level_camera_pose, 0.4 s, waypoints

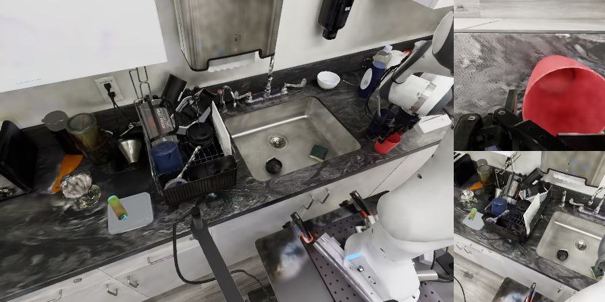R 671 746 658, 0 100 0, -94 0 -35, 88. Camera 810, 0 78 63, 100 0 0
R668686415500600500406500465088

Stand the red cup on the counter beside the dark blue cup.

R666672414500600500407500464088
